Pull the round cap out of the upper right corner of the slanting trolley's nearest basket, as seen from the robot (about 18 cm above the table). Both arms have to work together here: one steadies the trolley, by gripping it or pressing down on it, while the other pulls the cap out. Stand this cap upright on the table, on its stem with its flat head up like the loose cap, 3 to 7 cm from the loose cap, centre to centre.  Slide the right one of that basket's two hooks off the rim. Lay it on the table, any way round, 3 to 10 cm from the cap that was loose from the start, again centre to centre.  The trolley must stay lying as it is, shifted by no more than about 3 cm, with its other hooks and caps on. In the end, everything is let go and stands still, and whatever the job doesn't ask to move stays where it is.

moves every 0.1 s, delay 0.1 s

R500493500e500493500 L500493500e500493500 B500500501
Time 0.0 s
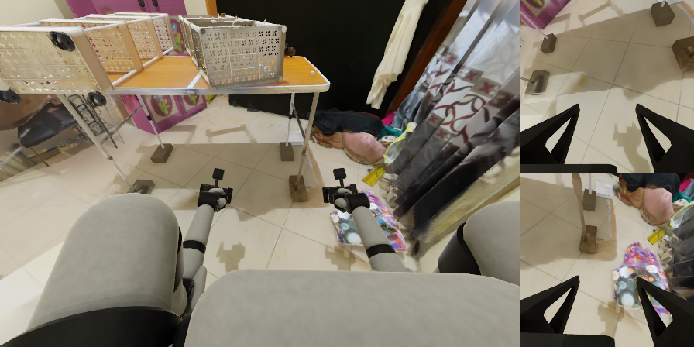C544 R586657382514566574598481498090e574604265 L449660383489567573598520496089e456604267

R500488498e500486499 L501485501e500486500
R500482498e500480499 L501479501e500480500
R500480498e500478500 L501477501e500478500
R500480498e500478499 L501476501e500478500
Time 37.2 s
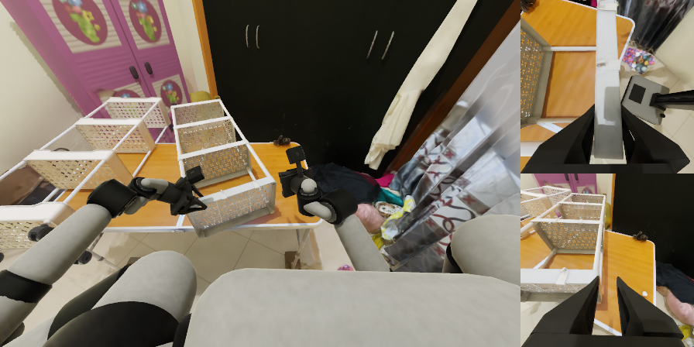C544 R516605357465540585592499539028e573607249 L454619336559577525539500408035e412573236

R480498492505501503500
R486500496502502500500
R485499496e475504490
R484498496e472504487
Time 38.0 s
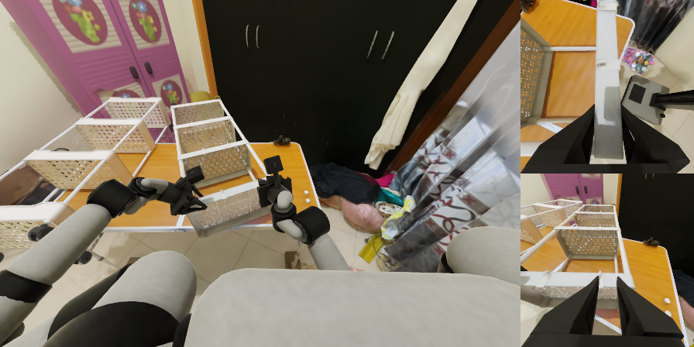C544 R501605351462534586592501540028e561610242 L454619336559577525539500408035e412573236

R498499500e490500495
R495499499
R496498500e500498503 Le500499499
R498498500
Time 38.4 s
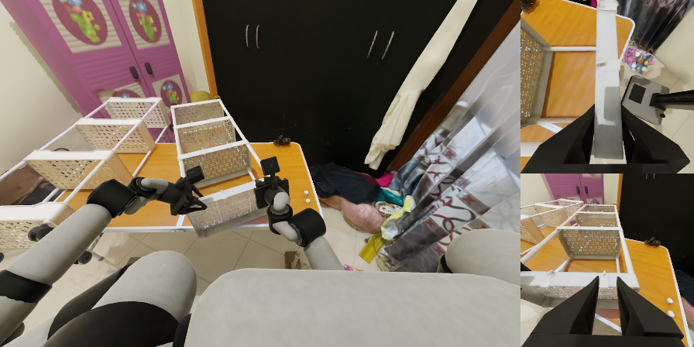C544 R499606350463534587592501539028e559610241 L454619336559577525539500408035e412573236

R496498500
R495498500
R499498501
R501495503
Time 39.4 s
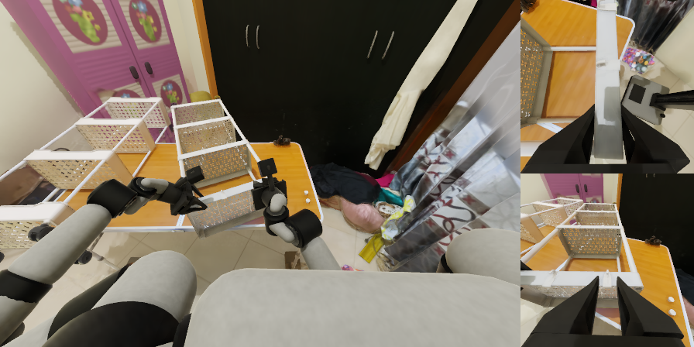C544 R498606350463534586592501539028e558610242 L454619336559577525539500408035e412573236

R501498501
hold
R497504507496500498500
R495509511492500496500
R494508513491500496500
R496504510494500498500e484498513
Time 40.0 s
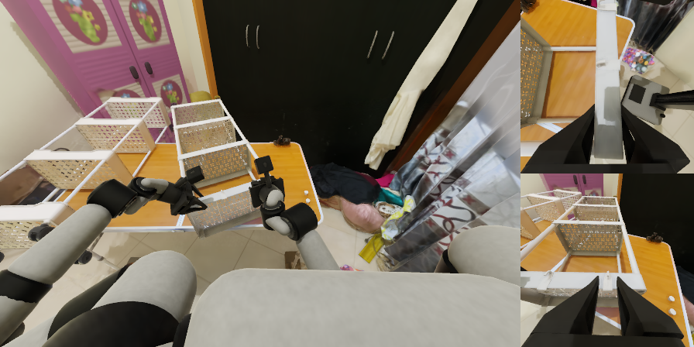C544 R496608353465541584592499539028e555610245 L454619336559577525539500408035e412573236

R497504508497500500490
R498506506498500500490
R499508506499500500495
R498506505
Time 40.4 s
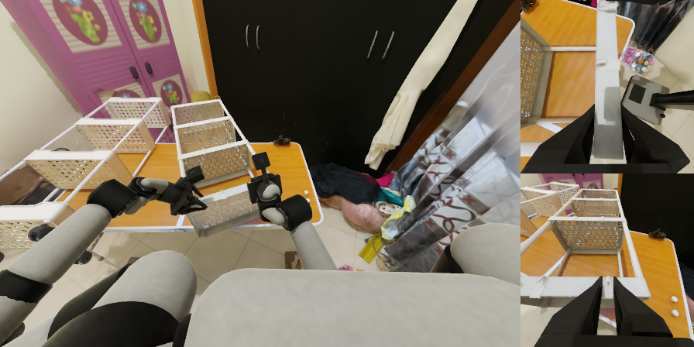C544 R495610356465544583592500539017e551610249 L454619336559577525539500408035e412573236

R498504505
R498502505
R499502506
R499501504500500500482
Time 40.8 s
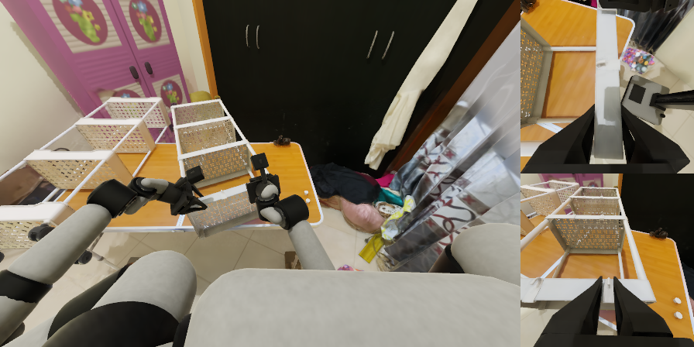C544 R494612357465544582592500539017e551610249 L454619336559577525539500408035e412573236

R500500502499500500482
R500499501499500500493
hold
R499498500
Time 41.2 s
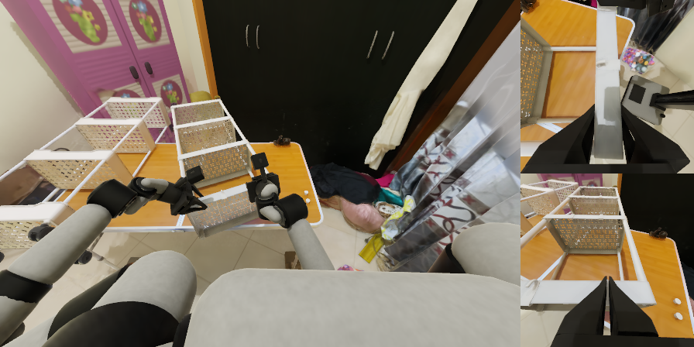C544 R494612358465545582592500538003e550610250 L454619336559577525539500408035e412573236

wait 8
R502499496
R504499492
R506500487
R507499484
R505500489e510499492 Le500499499
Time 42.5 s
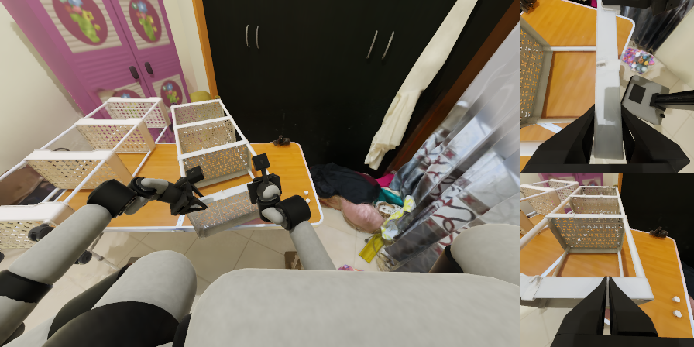C544 R495612356465545582592501539003e551610249 L454619336559577525539500408035e412573236

R504500493
R504500492
R505498491
R505498490
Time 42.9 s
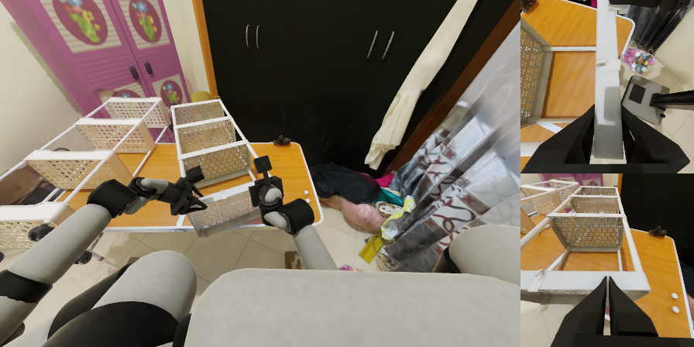C544 R496611353465544583592501539003e554610247 L454619336559577525539500408035e412573236

R504502492
R503499492
R503495490
R503495492
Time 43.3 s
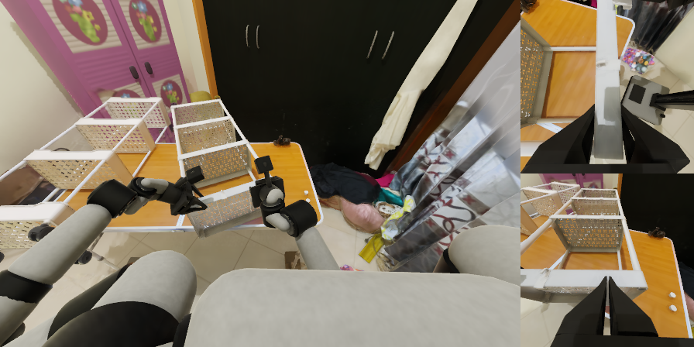C544 R497609352465544583592501539003e554610246 L454619336559577525539500408035e412573236

R504500495
R503504496
R503504496
R503503497
R503503497
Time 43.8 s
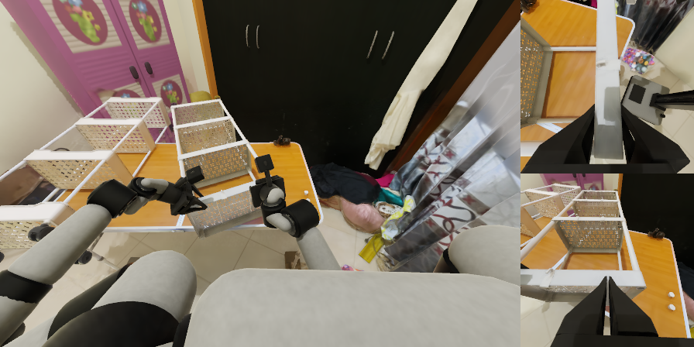C544 R497608351465544583592501539003e555610245 L454619336559577525539500408035e413573236

R502502497
R501501498
hold
hold
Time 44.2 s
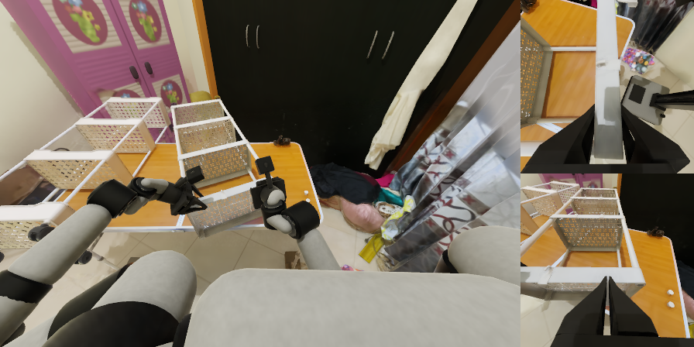C544 R497609350465545583592501539003e555610245 L454619336559577525539500408035e413573236

hold
R515498503 L500499500500500500526
R529498507499500499497 L500499500500500500526
R538499511498500498497 L500498500500500500520
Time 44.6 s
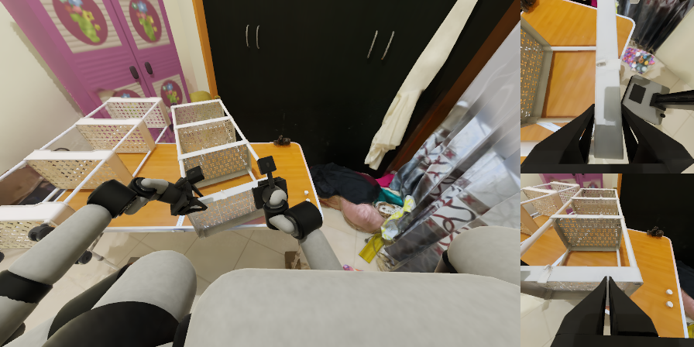C544 R501609351466545582592500538003e556610244 L454620336559577525539500408048e413573236

R521498506e502500498 L500498500
R521497508499499500497e501500499 L500498500
R528501510498500500497
R538502514498501499497
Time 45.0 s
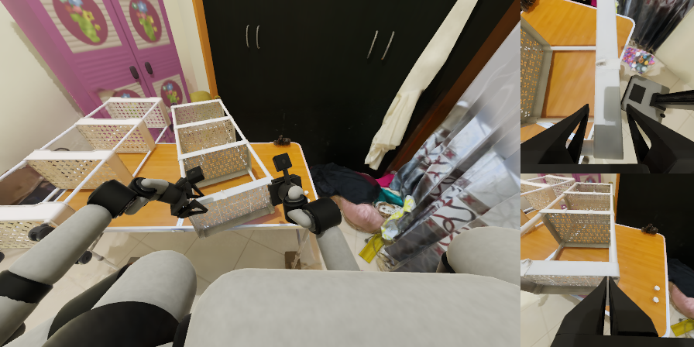C544 R512610353466548581592500539003e560610244 L454620336559577525539500408059e413573236

R521500507
R519502509499499500497
R523507512498499500497
R535510517
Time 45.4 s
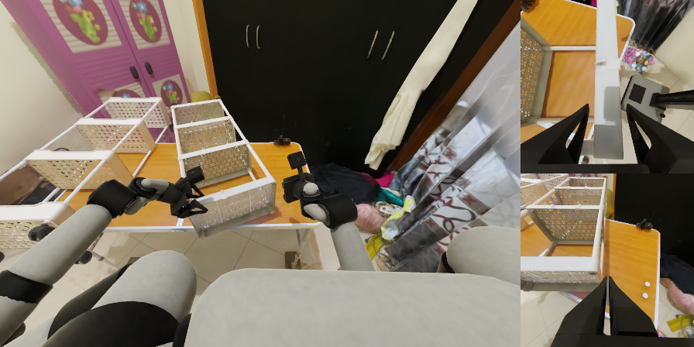C544 R523612357467550580592501538003e563610244 L454620336559577525539500408059e413573236

R518505510
R515512510498499500497e513496506 L500490500
R516518513498498500497e514496508 L500482500
R528523518498500497497 L502478499
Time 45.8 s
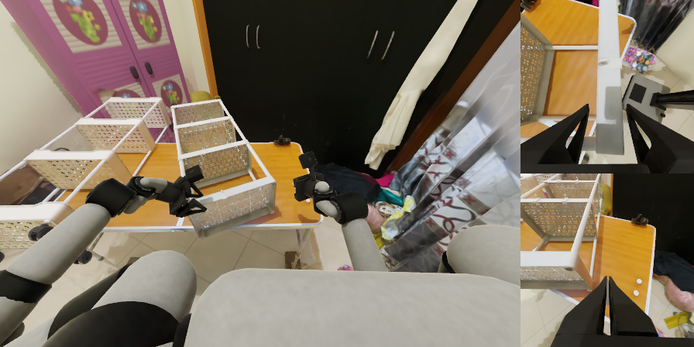C544 R533618361467553578592501538003e567610245 L453617337558577526540501408059e413573235

R515513511 L503486498
R509516511499499500497 L498482498
R509523514499499500497 L494477495
R514533516 L491472495
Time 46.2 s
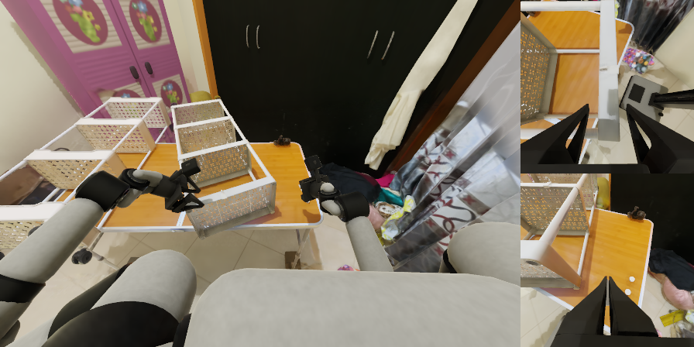C544 R539628366468556577592500538003e570609247 L451609336558577526540501408059e413573235

R508518511499500500497 L496484495
R505517510499500500497 L496483495
R502523512499500500497e502497511 L494478494
R503534513498500500497e500497513 L490472494
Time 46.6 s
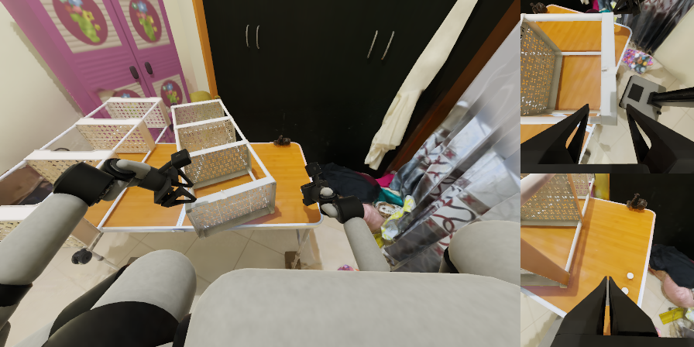C544 R541638369468558575592500539003e571609249 L448601335558577526540501408059e414573234

R503520509 L495483495
R500516509499500500497 L499493498
R497517511 L502499499
R497523509499500499497 L502499499
